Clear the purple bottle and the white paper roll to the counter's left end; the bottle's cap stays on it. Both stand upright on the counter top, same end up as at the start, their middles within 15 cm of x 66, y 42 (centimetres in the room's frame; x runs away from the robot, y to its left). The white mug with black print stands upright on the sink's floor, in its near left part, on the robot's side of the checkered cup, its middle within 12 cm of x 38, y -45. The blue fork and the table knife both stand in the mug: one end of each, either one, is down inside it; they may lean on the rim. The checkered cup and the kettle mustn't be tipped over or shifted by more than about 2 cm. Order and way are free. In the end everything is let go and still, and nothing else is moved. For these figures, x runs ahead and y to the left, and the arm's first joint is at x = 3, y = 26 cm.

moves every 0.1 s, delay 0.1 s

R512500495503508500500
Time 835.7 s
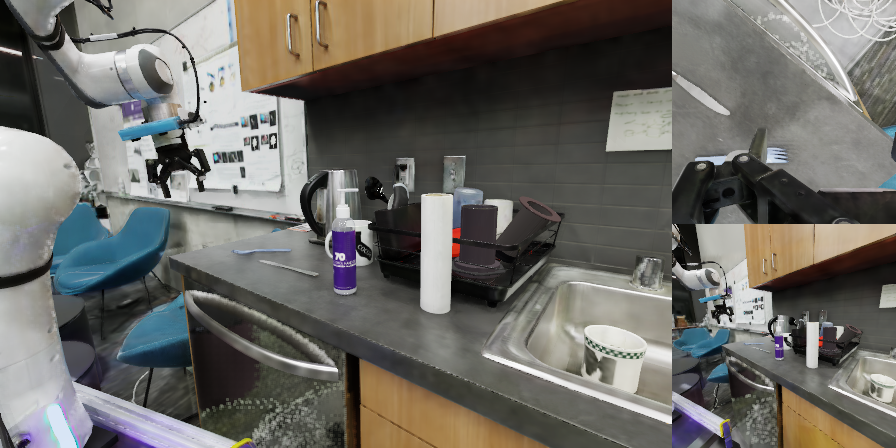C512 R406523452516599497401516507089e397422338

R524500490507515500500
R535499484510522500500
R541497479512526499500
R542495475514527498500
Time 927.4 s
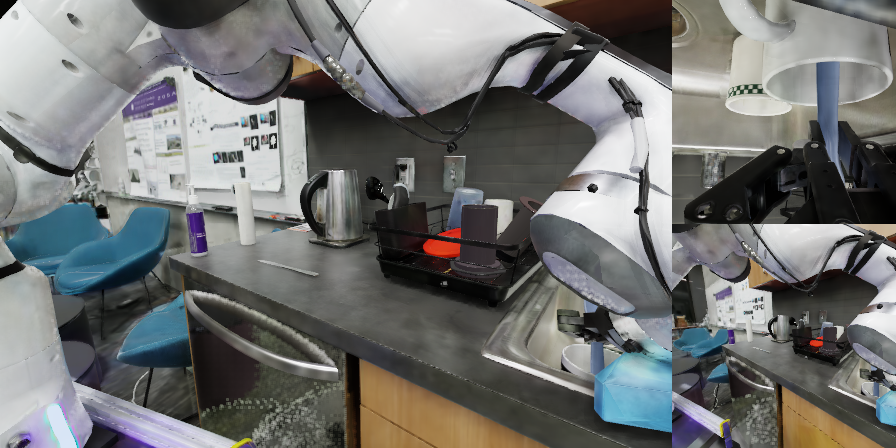C512 R592567355530558576407500537017e475467335

hold
hold
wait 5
R498500499500500501524
R498500499500500501524
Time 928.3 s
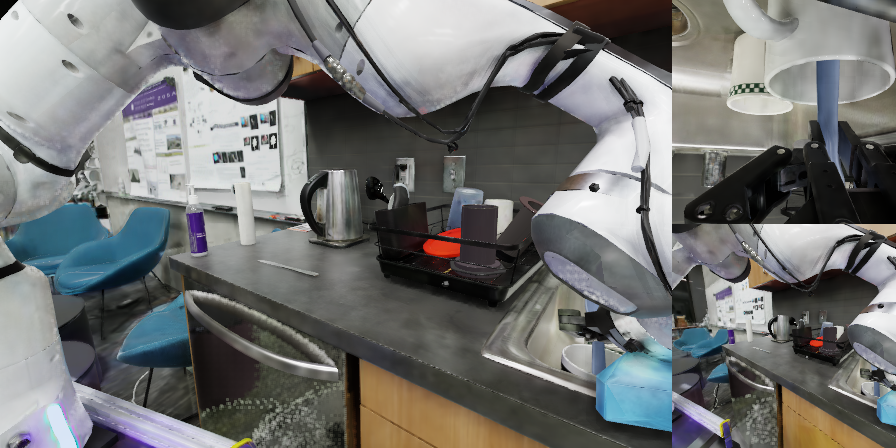C512 R592567355531558576407500537017e475467335

R498500500500500501524
R498500500500500501517
R498500500500500501508
hold
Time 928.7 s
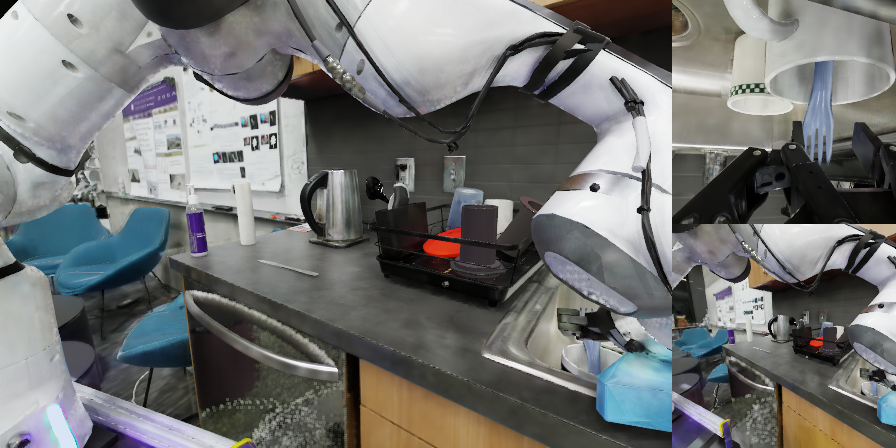C512 R592567354531558576407500537041e475467335

hold
hold
hold
hold
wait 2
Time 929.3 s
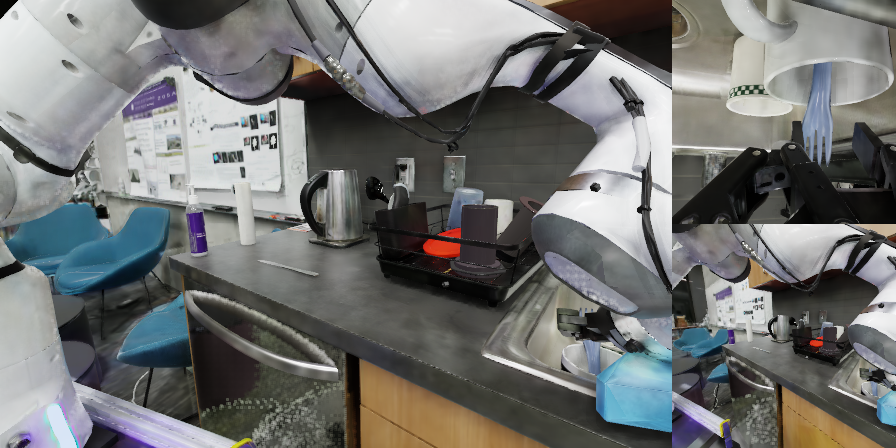C512 R592567354530558576407500537042e475467335

R497491495
R494484489
R489468478
R484454469
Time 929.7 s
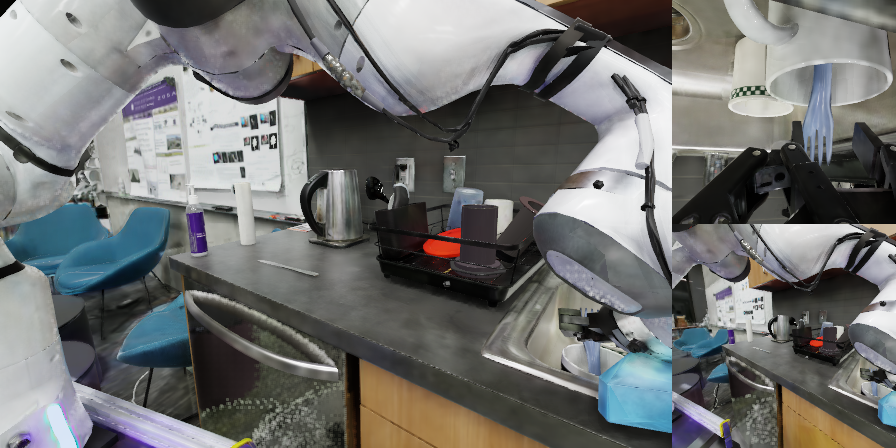C512 R592566353530558575407500537042e474466334

R475449473495502503540
R466450481488504506540
R458459501485508508540
R454467517483511508536
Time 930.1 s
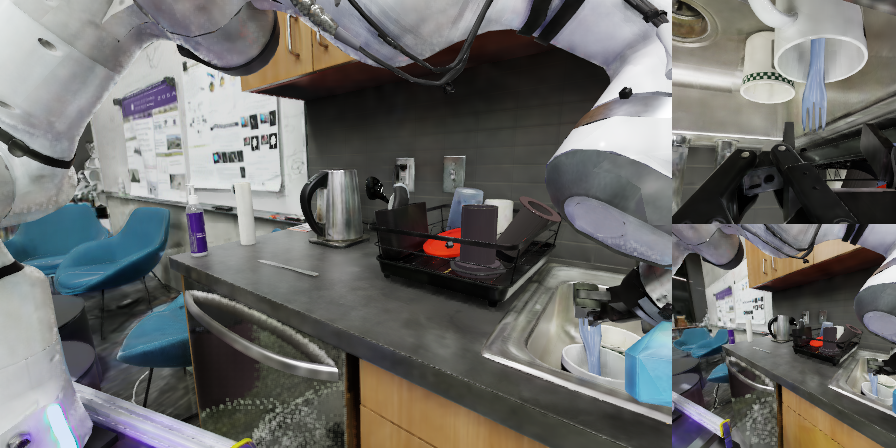C512 R588554343530564571408499539057e469457333

R450476528484513508528
R446482531485513508519
R445485529487514508510
R445486526488515508500
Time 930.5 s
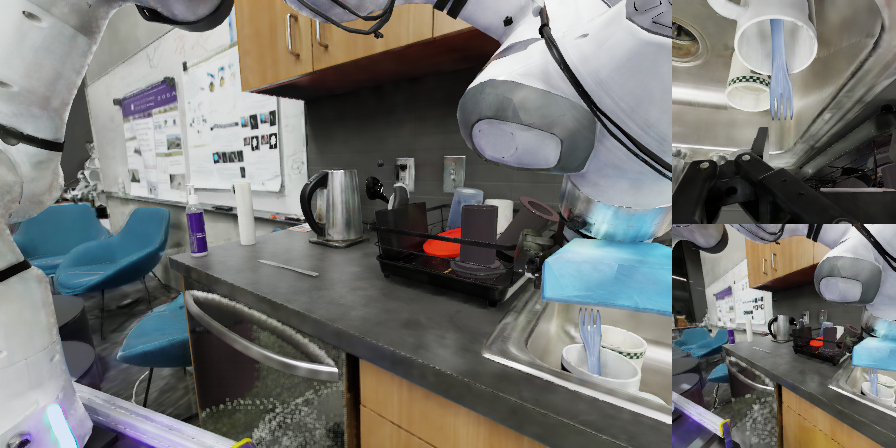C512 R577547351531577556413500549088e456443341

R446486524489515508500
R447485524489515508500
R449485524490516508500
R450485525491516508500
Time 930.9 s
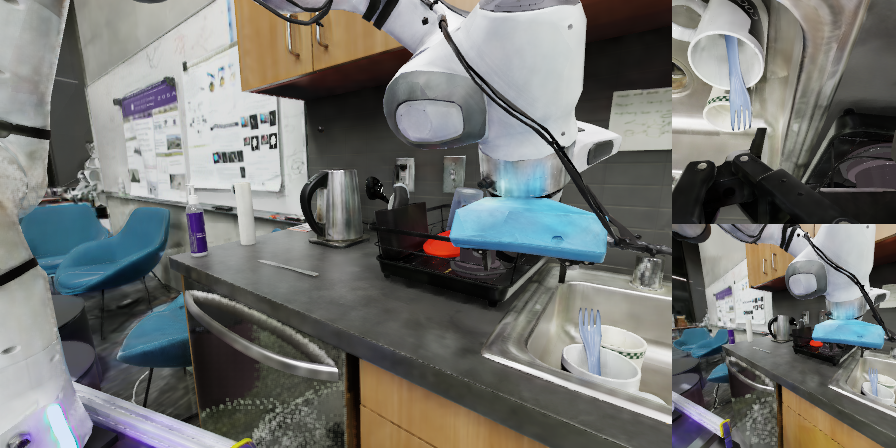C512 R564545359530586540420500561088e442434344

R451486525492517508500
R452487525492517509500
R452487526493518509500
R454488526494518509500
